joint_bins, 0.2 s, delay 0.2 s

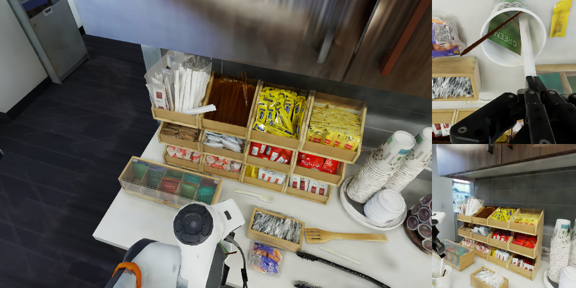R joints -7 -23 31 -163 13 164 10, 422 131 179, 36 2 -93, -2 100 2, 5. Camera 128 22 947, 60 22 -77, 35 -94 1

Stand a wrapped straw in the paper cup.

129 128 126 128 127 128 129 0
